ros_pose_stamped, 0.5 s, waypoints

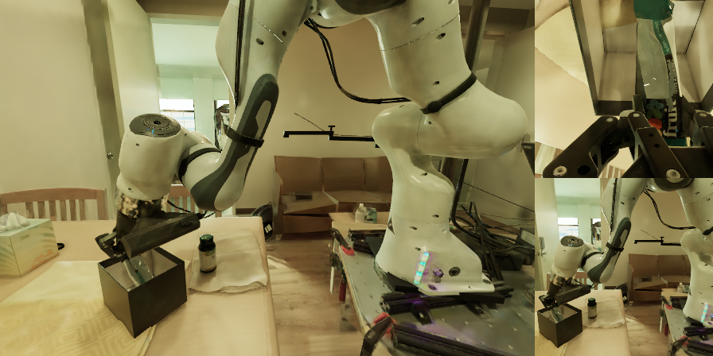R 659 118 130, 47 -23 -85, 43 90 -1, 35. Camera 271 508 415, 15 -96 -22, -99 -16 1
pose: {position: {x: 0.6588, y: 0.1178, z: 0.1303}, orientation: {x: 0.208, y: 0.939, z: -0.066, w: 0.265}}
gripper: {position: 0.0345}

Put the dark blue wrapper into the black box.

pose: {position: {x: 0.6562, y: 0.1192, z: 0.1220}, orientation: {x: 0.212, y: 0.938, z: -0.063, w: 0.267}}
gripper: {position: 0.0000}
